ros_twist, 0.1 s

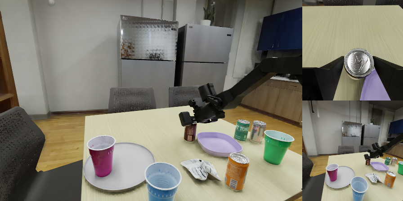R 560 -39 102, 77 -5 -64, -7 -100 0, 54. Camera 19 425 393, 88 -39 -26, -40 -92 3

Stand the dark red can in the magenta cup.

twist: {linear: {x: 0.003, y: 0.000, z: 0.022}, angular: {x: 0.00, y: -0.02, z: 0.00}}
gripper: {position: 0.048}
